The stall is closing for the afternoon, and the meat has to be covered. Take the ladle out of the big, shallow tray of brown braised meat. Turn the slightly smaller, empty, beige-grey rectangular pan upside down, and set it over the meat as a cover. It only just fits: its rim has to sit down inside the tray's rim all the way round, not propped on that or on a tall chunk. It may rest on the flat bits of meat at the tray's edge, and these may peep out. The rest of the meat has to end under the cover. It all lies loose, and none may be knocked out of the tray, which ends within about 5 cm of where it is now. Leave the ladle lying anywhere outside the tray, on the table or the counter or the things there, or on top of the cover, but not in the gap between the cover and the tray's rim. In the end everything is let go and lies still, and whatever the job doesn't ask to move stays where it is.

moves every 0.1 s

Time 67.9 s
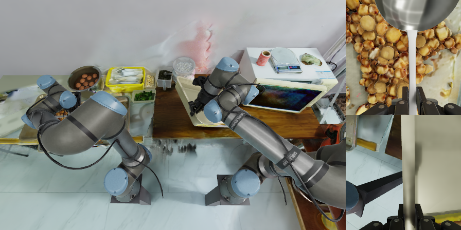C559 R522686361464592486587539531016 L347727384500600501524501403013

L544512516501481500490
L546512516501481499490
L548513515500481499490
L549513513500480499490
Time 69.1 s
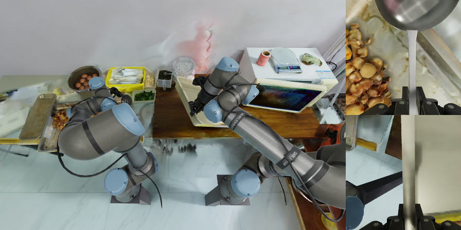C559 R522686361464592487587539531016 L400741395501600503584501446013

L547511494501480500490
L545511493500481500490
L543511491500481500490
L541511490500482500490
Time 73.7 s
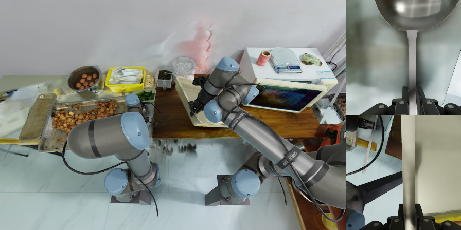C559 R522686361464592487587539531016 L440762384500600505600500507013

hold
hold
L500500500500500500540
L500499500500500500540
L500498500500500500540
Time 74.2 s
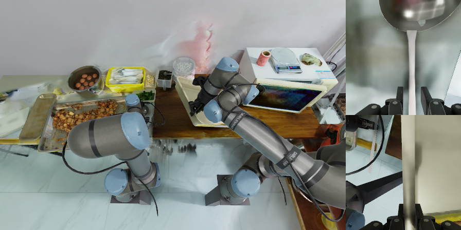C559 R522686361464592487587539531016 L440762384500600504600500507033

L500498500500500500540
L500489500500500500540
L500481500500500500536
L505465499501499498523
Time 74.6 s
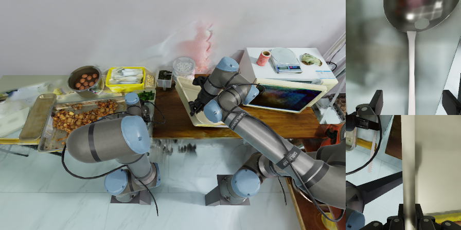C559 R522686361464592487587539531016 L440757384500600504600500507083

L511457497501499496510
L527454493502497490500
L538458489502496485500
L547461485503495481500
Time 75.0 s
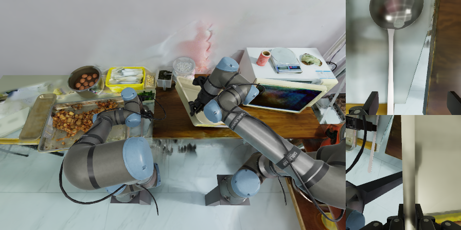C559 R522686361464592487587539531016 L450742381513599507598486511088

L548462485503495480500
L548462486503495480500
L548463486503496481500
L547461488503496481500
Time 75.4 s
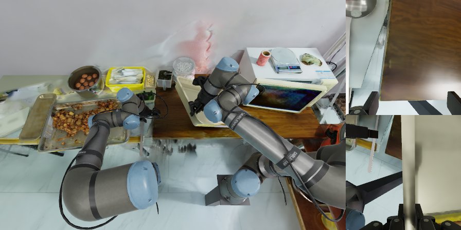C559 R522686361464592487587539531016 L468729377536593513591463515088

L547460490502496481500
L546457494502495481500
L545455498502496482500
L543453501503496483500
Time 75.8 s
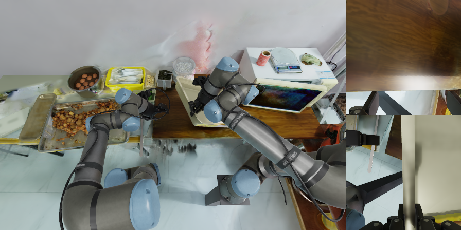C559 R522686361464592487587539531016 L484714375555581518580442518088

L541453504502496483500
L539451507502496484500
L538451510502496484500
L537451511503497485500
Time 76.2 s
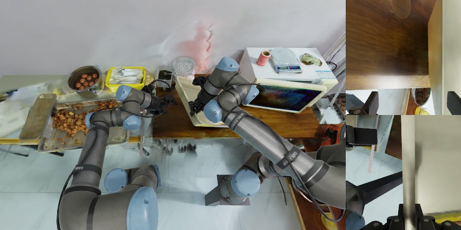C559 R522686361464592487587539531016 L496699378568570523567429519088

L535454511502497486500
L528463509501498489500
L521472507501498492500
L510486503501499495500
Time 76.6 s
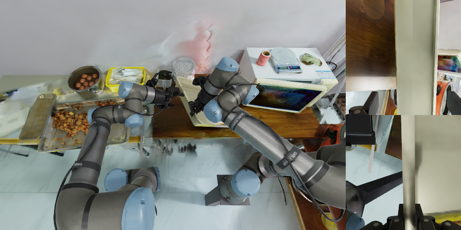C559 R522686361464592487587539531016 L507685382576559527555419520088

L504493501
hold
hold
hold
L505503501
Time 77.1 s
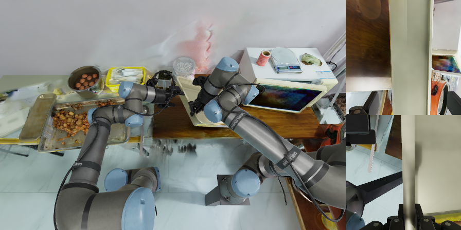C559 R522686361464592487587539531016 L508683382577557528554418519088

L509507503
L513511504
L512511504
L511510503
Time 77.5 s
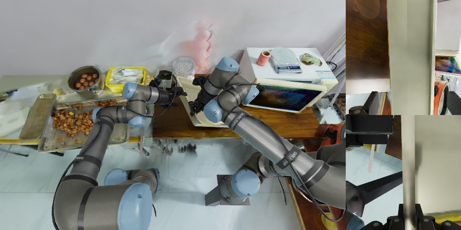C559 R522686361464592487587539531016 L511686383577557528554418519088

L510509503
L508508502
L508507502
L507506502
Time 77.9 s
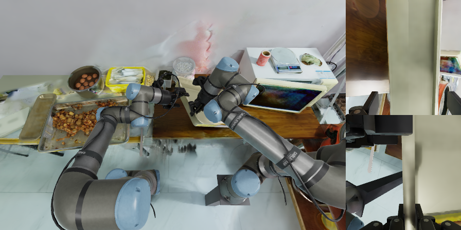C559 R522686361464592487587539531016 L514688384577557528554418519088

L507506502
L506506502
L505506501
L505505501
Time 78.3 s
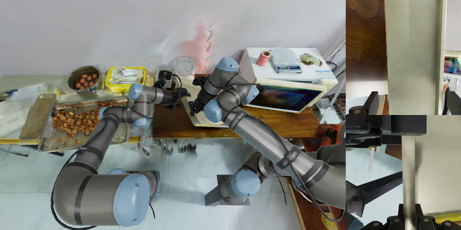C559 R522686361464592487587539531016 L517690385577557528554418519088

L504505501
L504504501
L503504501
L503503501
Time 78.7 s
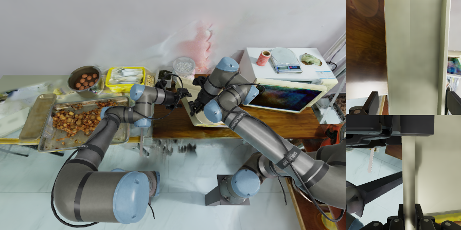C559 R522686361464592487587539531016 L518691386577557528554418519088

L503504501
L503503501
L503503501
L502503501
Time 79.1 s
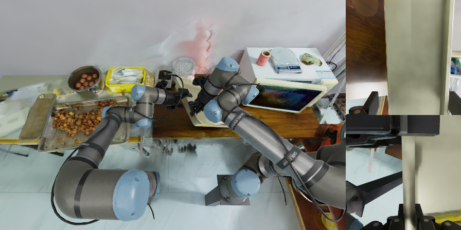C559 R522686361464592487587539531016 L519692386577557528554418519088

L502502501
L502502500
L503502500
L503503501
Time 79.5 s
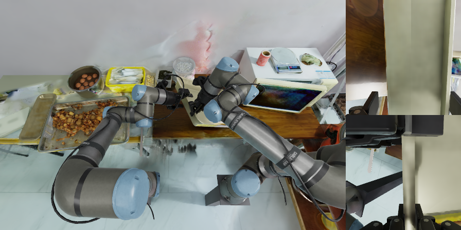C559 R522686361464592487587539531016 L520693386577557528554418519088

L502503501
L502503501
L502502500
L503503500
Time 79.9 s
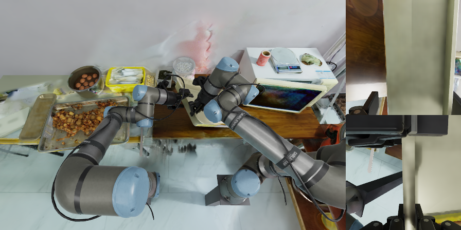C559 R522686361464592487587539531016 L520693387577557528554418519088

L501502500
hold
hold
hold
hold
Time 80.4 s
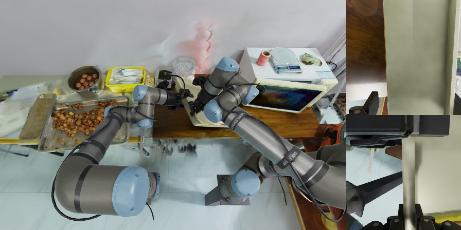C559 R522686361464592487587539531016 L521694387577557528554418519088

L500500500500500501460
L500500500500500501460
L500500500500500500460
L500500500500500500460
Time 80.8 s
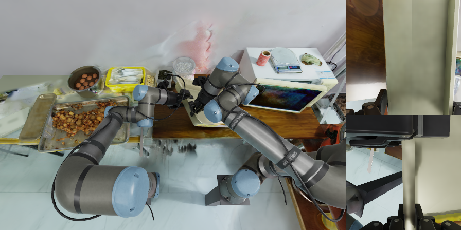C559 R522686361464592487587539531016 L521694387577557528554418519069

L500500500500500500460
L500500500500500500460
hold
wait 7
R500499500500500501540
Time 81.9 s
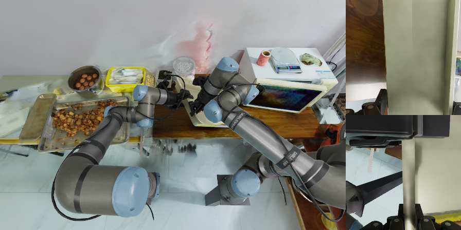C559 R522686361464592487587539531016 L521694387577557528554418519069

R500499500500500501540
R501498500500500500540
R502500500500500499533
R505493501500500499521
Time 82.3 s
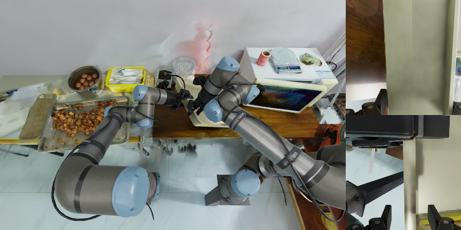C559 R523685361463592487587539531056 L521694387577557528554418519069

R507486502500500500509
R513471503
R517462505500500501500
R521455506498500506500
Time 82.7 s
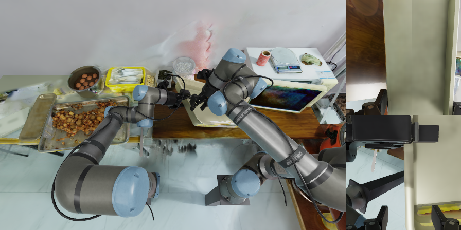C559 R527675362462591487586540531060 L521694387577557528554418519069

R523456507496500511500
R524459507495500516500
R523461508495500517500
R523463507494500517500
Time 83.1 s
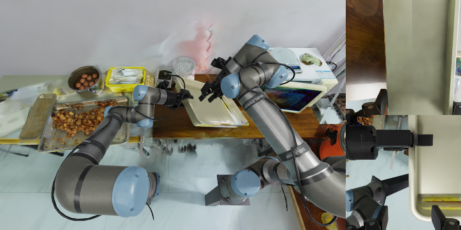C559 R535659365446582481577558528060 L521694387577557528554418519069

R522463507494500516500
R518471506495500513500
R513478505497500510500
R507490502498500505500
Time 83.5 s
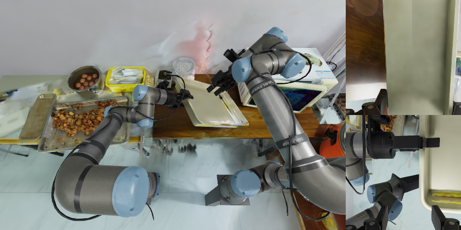C559 R540650367435572477568570524060 L521694387577557528554418519069

R503496501
hold
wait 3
L491494500499500501490
L481488499
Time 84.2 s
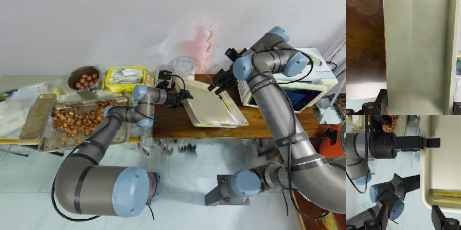C559 R541649367433570476566571524060 L519693386577558527554418520069

L467477499499500503490
L462472499500500503490
L455467499500500504490
L453466499500500504490
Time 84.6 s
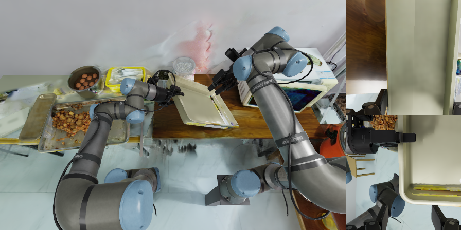C559 R541649367433570476566571524060 L505684385575561526557421522068

L452464499500500504490
L452464499500500505490
L452465499499500506490
L451465498499500507490
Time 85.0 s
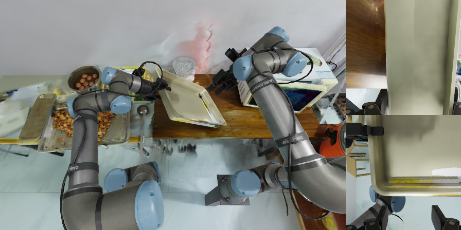C559 R541649367433570476566571524060 L488672384570566525562425523068

L452466498498500507490
L451466498498500507490
L452465499498500508490
L451466499498500508490
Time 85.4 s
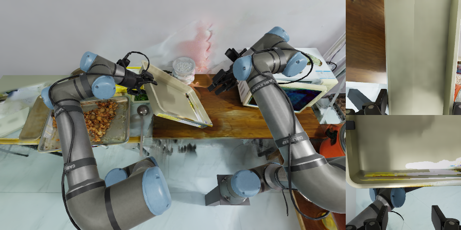C559 R541649367433570476566571524060 L470660383564573523569432525068

L451467498498500509490
L451467498497500509490
L451467498497500509490
L451467498497500509490
